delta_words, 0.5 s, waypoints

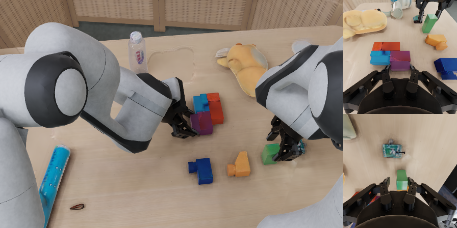R 280 1023 548, -27 96 -3, 12 0 -99, 54. L 59 1055 643, 64 76 8, 11 1 -99, 52. Camera 1078, 0 84 54, 100 0 0

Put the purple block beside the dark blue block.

R left 7 up 61 away 27 tipnear 1 ccw 11 tipleft 1 open 31 L right 0 tipaway 0 close 40
